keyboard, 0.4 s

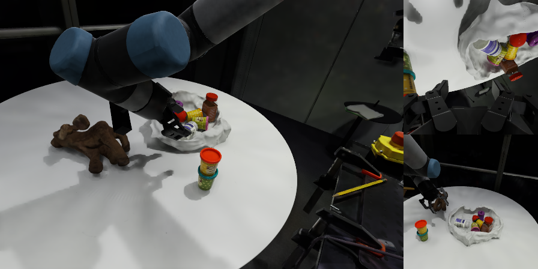R -8 286 472, 58 63 53, -37 -38 85, 66. Camera 420, 8 56 82, 99 -15 0

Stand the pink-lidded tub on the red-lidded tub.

> d20 f6 w57 e2 j22
